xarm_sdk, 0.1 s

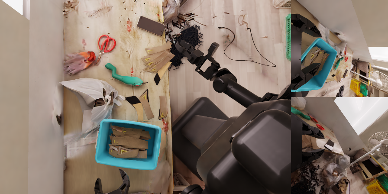R 444 -255 82, 97 -2 -23, -18 -72 -67, 42. L 256 440 293, 74 -30 -59, -38 -93 0, 94. Camera 338 124 1190, 3 -3 -100, -72 -70 0
right.set_servo_cartesian([444.0, -255.2, 81.9, -109.3, -44.9, -77.5])
right.set_gripper_position(381)
left.set_servo_cartesian([256.0, 439.7, 292.8, -179.9, -53.6, -22.3])
left.set_gripper_position(850)

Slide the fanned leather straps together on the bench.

right.set_servo_cartesian([445.0, -251.3, 75.4, -105.1, -38.2, -85.8])
right.set_gripper_position(375)
